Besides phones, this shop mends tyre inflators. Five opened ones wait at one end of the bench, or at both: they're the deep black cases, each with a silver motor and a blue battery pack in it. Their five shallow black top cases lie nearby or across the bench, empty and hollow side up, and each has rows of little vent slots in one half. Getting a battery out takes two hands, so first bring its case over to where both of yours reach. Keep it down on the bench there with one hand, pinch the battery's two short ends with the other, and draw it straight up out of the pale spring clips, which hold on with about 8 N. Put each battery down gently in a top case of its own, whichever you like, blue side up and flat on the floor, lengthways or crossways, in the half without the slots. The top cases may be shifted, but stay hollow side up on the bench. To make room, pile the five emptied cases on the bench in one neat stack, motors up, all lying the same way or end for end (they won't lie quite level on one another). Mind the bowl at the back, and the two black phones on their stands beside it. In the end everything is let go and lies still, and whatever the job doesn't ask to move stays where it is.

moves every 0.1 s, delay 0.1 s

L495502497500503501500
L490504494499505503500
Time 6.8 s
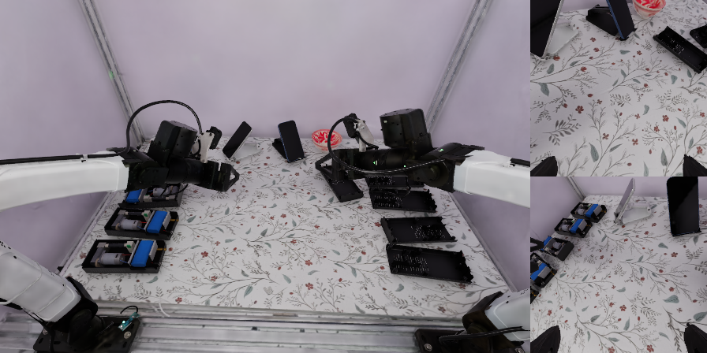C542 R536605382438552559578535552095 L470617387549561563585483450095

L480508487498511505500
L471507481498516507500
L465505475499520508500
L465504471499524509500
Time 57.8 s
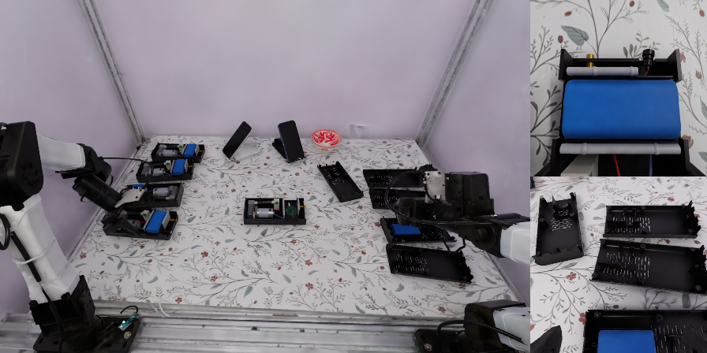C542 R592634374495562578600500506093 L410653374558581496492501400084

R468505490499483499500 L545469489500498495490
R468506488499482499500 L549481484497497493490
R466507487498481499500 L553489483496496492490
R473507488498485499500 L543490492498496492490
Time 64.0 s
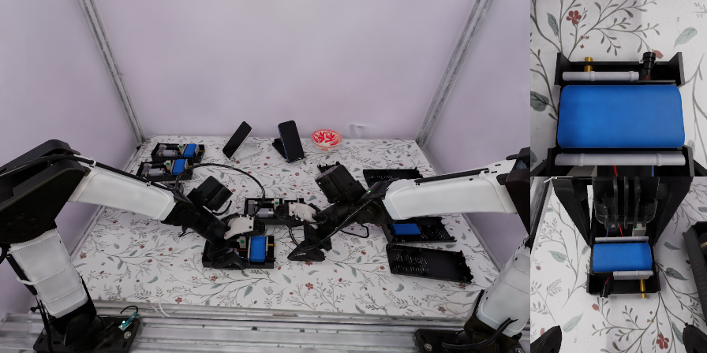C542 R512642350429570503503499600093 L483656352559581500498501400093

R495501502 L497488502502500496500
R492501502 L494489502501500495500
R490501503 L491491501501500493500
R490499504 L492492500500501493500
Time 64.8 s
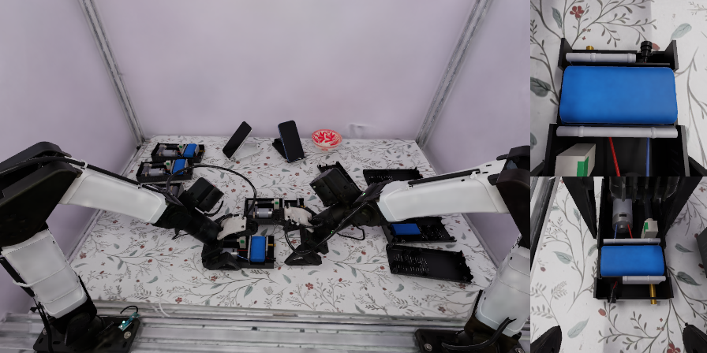C542 R509643348429571500500500600093 L480656352563578500500499400093

R488496509501503501500 L497489501502502492500
R489496509501503501500 L497490501502503492500
R488495510502503501500 L497490501502503492500
R485494510502503501500 L495491501502503492500
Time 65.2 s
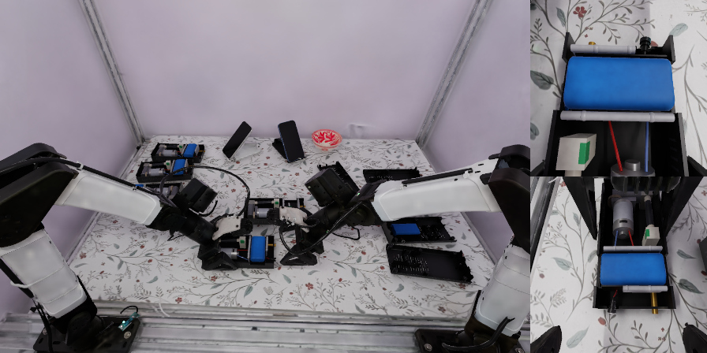C542 R507644348429571500500501600093 L478656352566575500501499400093

R484493510502503501500 L494491500502502492500
R484494510502503501500 L495490500502503491500
R488495510502504501500 L497489500503503492500
R488495510502504501500 L497490501503503492500
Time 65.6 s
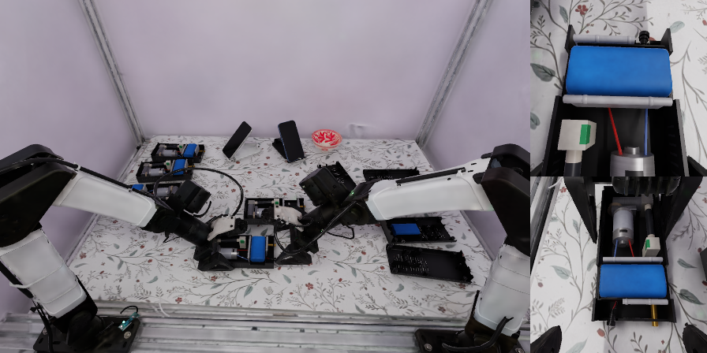C542 R503643348429571499499500600093 L476656352570572499501498400093

R488495510502504501500 L496490500503503492500
R485495510502503501500 L494491500502502491500
R484494510502503501500 L494491500502502491500
R484494510502503501500 L495491500502503491500
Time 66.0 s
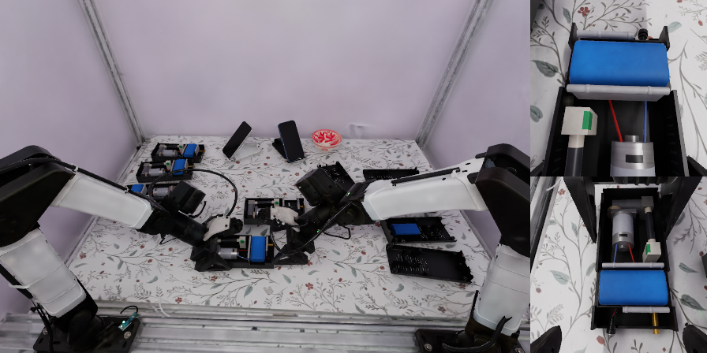C542 R502643348429571499500500600093 L474656352572569499501498400093

R485495510502503501500 L495491500503503491500
R487495509502503501500 L496491500503503492500
R489496509502503501500 L496494499503503492500
R489496509502504501500 L497496500503503492500
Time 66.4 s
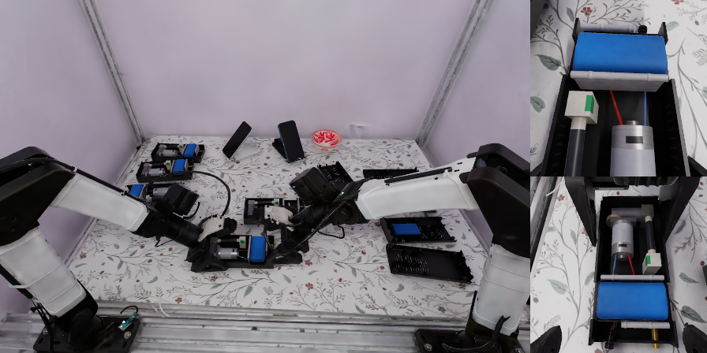C542 R499643349429571499499500600093 L472657352575566499501497400093

R490495510502504501500 L499495500503503493500
R491494510502504501500 L500495500502503495500
R493494510502503501500 L501496499502503496500
R494494510502503501500 L500497499501502497500
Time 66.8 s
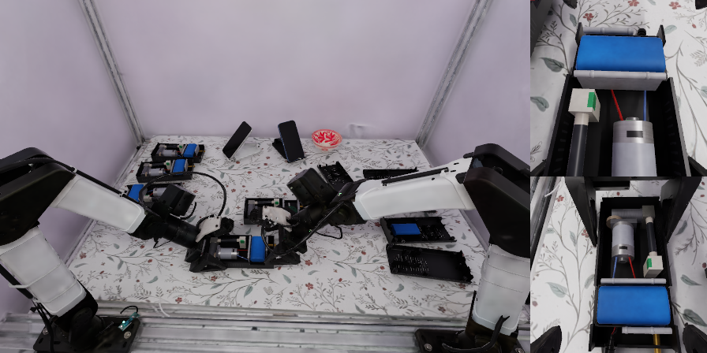C542 R498644349429571500500500600093 L472656352578563500501499400093

R494494509502503501500 L500497499501502497500
R494495509502503501500 L499498498501502498500
R495496508502503501500 L499499498
R497498505 L498499499
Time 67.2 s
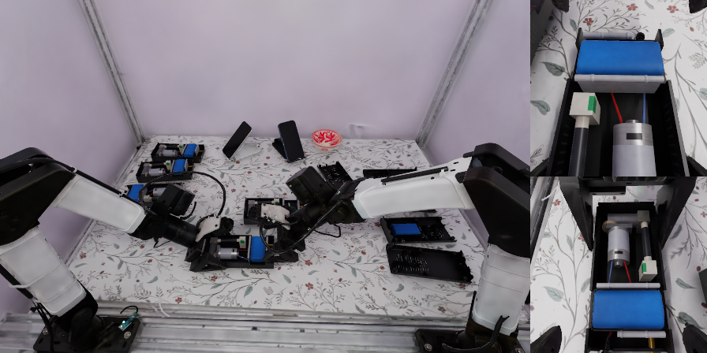C542 R496642350429570502501499600093 L472656352579562499500499400093

R499499503 L499499499
hold
hold
hold
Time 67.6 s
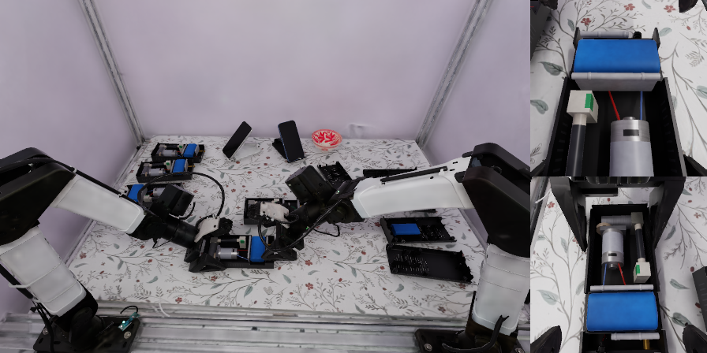C542 R496642351429570503503498600093 L472656352579562499499500400093

hold
hold
L500499501500500500477
L501499501500500500477
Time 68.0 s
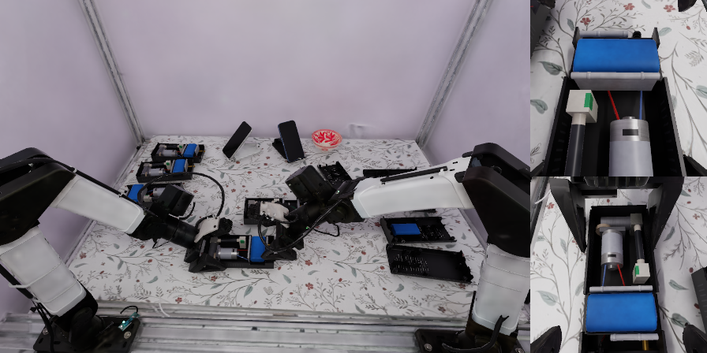C542 R496642351429570503503498600093 L472656352579562499499500400090

L501499500500500500484
L500499500500500500488
L500499500500500500488
L500499500500500500488
R495504500 L498504498499499502490
R489508500 L494509496497499504490
R485513501 L489516492495498508490
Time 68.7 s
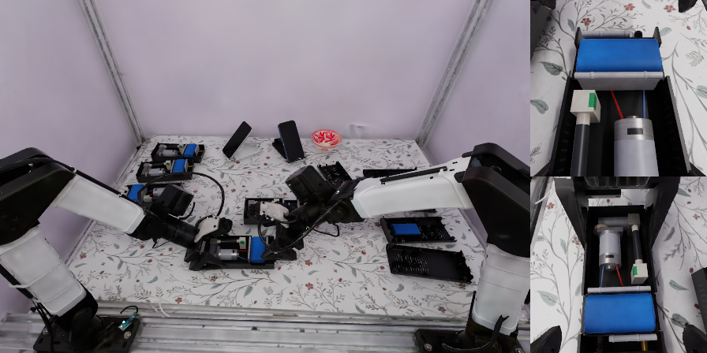C542 R495643351429570503502498600093 L472656352579561499499500400084

R484515502 L485522490494497510490
R489510503 L485523488494497511490
R493507504 L481527486492496513490
R495504504 L479531485491496514490
